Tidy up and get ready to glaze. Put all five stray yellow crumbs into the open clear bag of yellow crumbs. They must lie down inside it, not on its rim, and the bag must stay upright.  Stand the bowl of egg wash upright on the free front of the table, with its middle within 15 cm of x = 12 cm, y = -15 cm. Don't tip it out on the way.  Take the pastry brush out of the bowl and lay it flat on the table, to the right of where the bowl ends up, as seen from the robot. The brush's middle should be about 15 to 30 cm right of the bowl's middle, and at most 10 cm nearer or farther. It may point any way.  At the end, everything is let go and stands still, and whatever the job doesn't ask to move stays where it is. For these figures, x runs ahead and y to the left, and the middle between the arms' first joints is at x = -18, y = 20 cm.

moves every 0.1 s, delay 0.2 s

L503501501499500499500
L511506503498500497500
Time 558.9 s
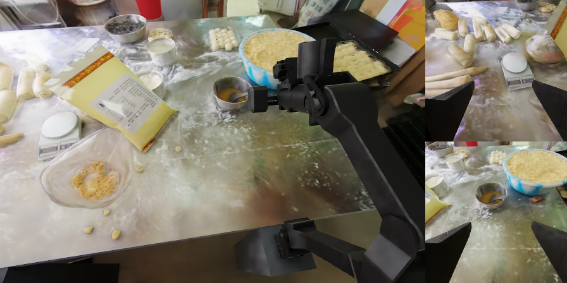C556 R542591357488565575599501515086 L319594326489566574599501514086

L524512504496501493500
L537517504494502490500
L547522503491502488500
L555524500488501488500
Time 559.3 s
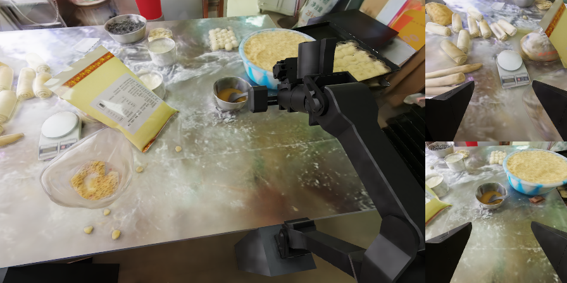C556 R542591357488565575599501515086 L326598327494570572599496513086

L561527495486500488500
L566529489485500489500
L567529483485499491500
L566529476485499493500
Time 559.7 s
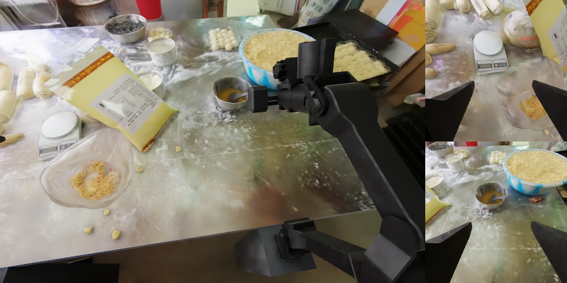C556 R542591357488565575599501515086 L352609325508582557597481514086

L563528470485498495500
L558527466485497497500
L552524464487497499500
L544521463490498501500
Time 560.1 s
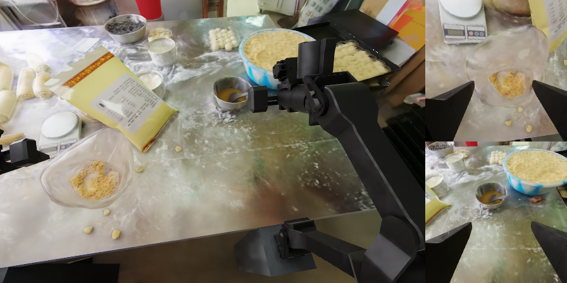C556 R542591357488565575599501515086 L378621314513591539595477521086

L535519466492498503500
L527515470493498503500
L519511478495498502500
L510506487497499501500
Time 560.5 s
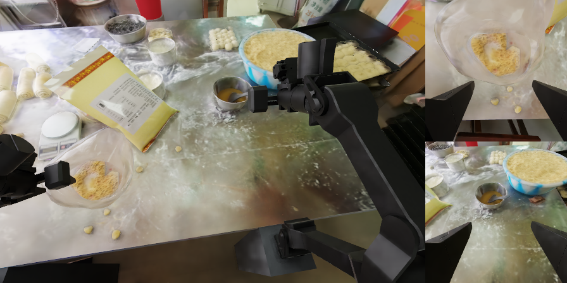C556 R542591357488565575599501515086 L393628300509595528595483526086

L504502495
hold
hold
hold
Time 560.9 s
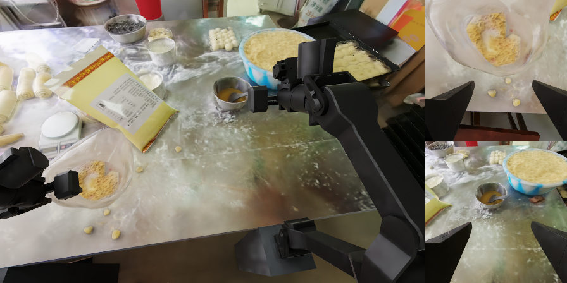C556 R542591357488565575599501515086 L395630297508596526595485527086

hold
L505506500499499501500
L517524497496498503500
L530544493492496506500
L535556490490495507500
L531555487491496507500
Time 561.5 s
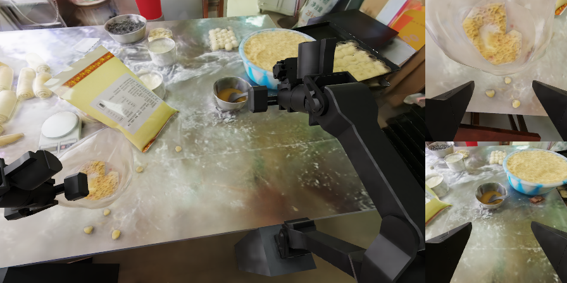C556 R542591357488565575599501515086 L401639296503598521595491530086

L519539489495497505500
L508517495498499502500
L502503500
hold
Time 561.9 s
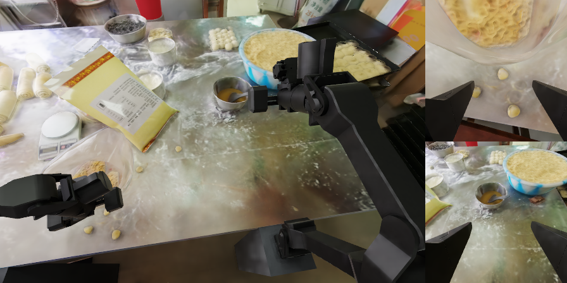C556 R542591357488565575599501515086 L409654291495599513594500535086

hold
hold
L500510501
L500527503
L499532504
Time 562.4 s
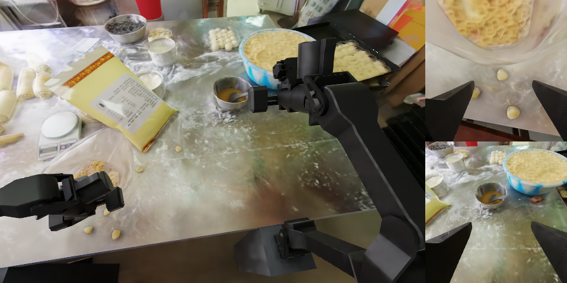C556 R542591357488565575599501515086 L410655292495599513594500535086

L499519502
L500504501
hold
hold
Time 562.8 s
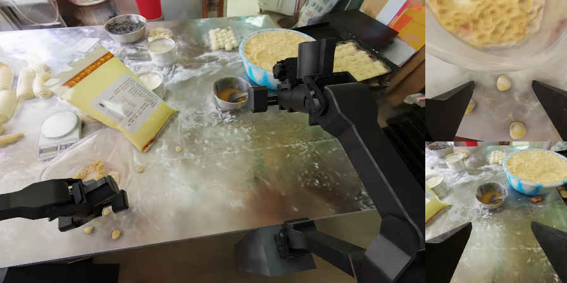C556 R542591357488565575599501515086 L409664292495599513594500535086

hold
L500500500500500500460
L500500501500500500460
L500501500500500500460
L499500500500499500460
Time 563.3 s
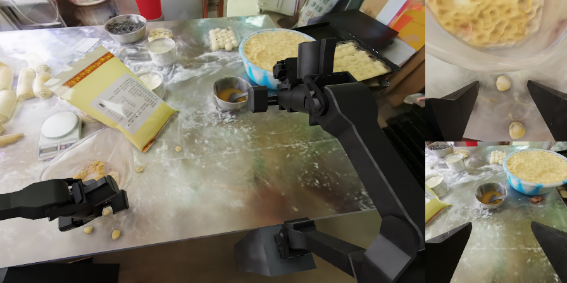C556 R542591357488565575599501515086 L409664293495599513594500535061

L500500500500500500481
L499501499500500501491
L500500500500500500493
L500500500500500500493
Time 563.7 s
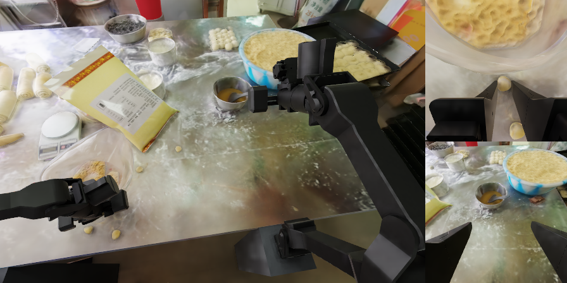C556 R542591357488565575599501515086 L409664293495599513594500535017

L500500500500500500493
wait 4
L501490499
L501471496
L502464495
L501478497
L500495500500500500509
